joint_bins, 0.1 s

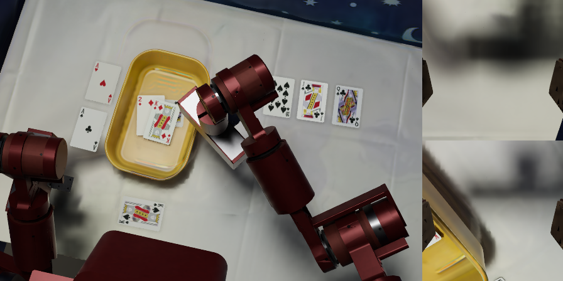R joints 165 -116 -122 -49 16 112 79, 383 6 101, 5 -3 -100, -58 -81 0, 71. L joints 59 108 93 116 -159 135 95, 231 286 97, -1 -2 -100, -100 -3 1, 71. Camera 129 -41 1208, 22 5 -97, 22 -98 0

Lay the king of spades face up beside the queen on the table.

126 128 124 121 141 131 158 246 123 125 125 130 127 133 131 244
